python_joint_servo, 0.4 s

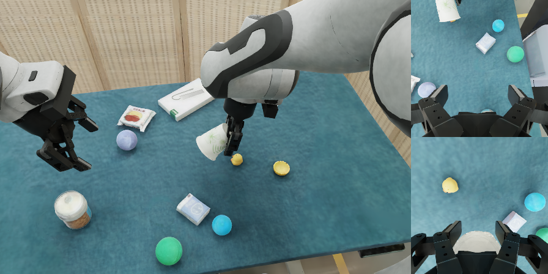R joints -16 12 29 -130 9 133 57, 480 -100 137, -18 18 -97, -98 8 19, 51. L joints -9 -34 14 -156 -22 125 61, 369 197 284, 8 -42 -90, -100 0 -9, 85. Camera -29 -12 771, 65 -4 -76, -6 -100 0
right.servo_j([-0.285, 0.216, 0.511, -2.266, 0.151, 2.318, 0.998])
right.gripper.move(0.051)
left.servo_j([-0.162, -0.593, 0.239, -2.720, -0.376, 2.175, 1.065])
left.gripper.move(0.085)

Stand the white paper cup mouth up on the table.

right.servo_j([-0.401, 0.216, 0.591, -2.308, 0.558, 2.287, 0.626])
left.servo_j([-0.343, -0.421, 0.449, -2.704, -0.744, 2.224, 1.393])
